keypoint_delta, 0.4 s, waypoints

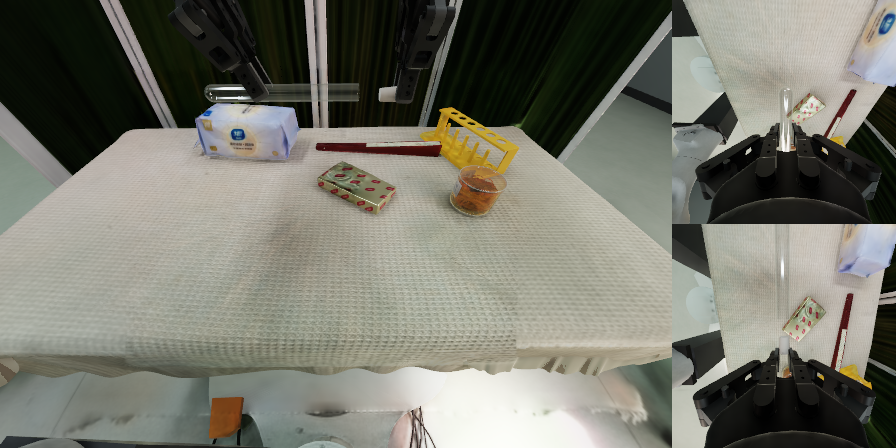R 86 97 331, -2 100 4, 0 -4 100, 13. L -98 95 329, 43 90 1, -1 -1 100, 19. Camera 337, 0 73 68, 100 0 0

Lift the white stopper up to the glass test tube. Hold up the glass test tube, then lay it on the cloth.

R491499507490498502490500476 L499502502500499482499499518
